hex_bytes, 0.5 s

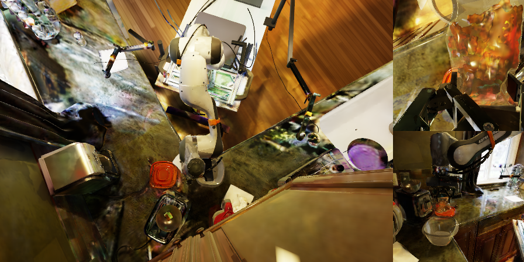R -50 1239 74, -14 99 1, 10 2 -99, 62. Camera 1396, 0 97 23, 100 0 0

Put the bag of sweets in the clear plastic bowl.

A548407637DF76E765BF9
